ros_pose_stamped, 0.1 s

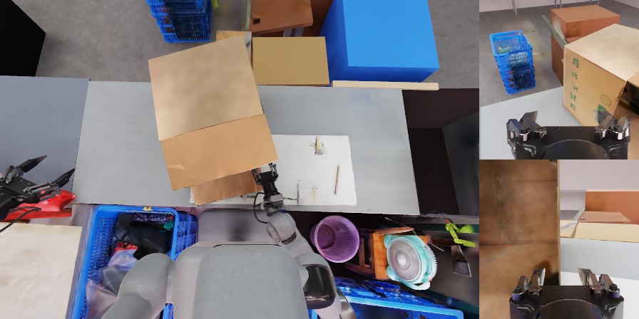R 407 -102 88, 94 21 -28, 22 -98 0, 52. L 298 442 462, 75 -32 -59, -38 -93 3, 88. Camera 154 -24 1081, 24 1 -97, -1 -100 -1
right_pose: {position: {x: 0.4073, y: -0.1018, z: 0.0881}, orientation: {x: -0.794, y: -0.087, z: -0.598, w: 0.066}}
right_gripper: {position: 0.0522}
left_pose: {position: {x: 0.2980, y: 0.4418, z: 0.4622}, orientation: {x: 0.875, y: -0.165, z: 0.445, w: 0.098}}
left_gripper: {position: 0.0878}

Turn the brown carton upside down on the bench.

right_pose: {position: {x: 0.4093, y: -0.0962, z: 0.0870}, orientation: {x: -0.794, y: -0.086, z: -0.598, w: 0.065}}
right_gripper: {position: 0.0523}
